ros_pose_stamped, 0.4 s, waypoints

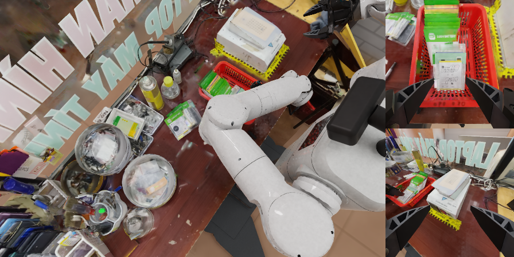R 258 -514 212, 70 41 -59, 51 -86 0, 89. L 249 -168 82, 36 3 -93, 5 -100 -1, 80. Camera 189 290 1052, 18 -21 -96, -78 -62 -1
right_pose: {position: {x: 0.2584, y: -0.5138, z: 0.2118}, orientation: {x: -0.860, y: -0.236, z: -0.437, w: 0.118}}
right_gripper: {position: 0.0892}
left_pose: {position: {x: 0.2490, y: -0.1676, z: 0.0819}, orientation: {x: -0.982, y: -0.024, z: -0.185, w: 0.008}}
left_gripper: {position: 0.0796}

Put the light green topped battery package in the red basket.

left_pose: {position: {x: 0.2521, y: -0.1467, z: 0.1541}, orientation: {x: -0.982, y: -0.024, z: -0.187, w: 0.006}}
left_gripper: {position: 0.0800}
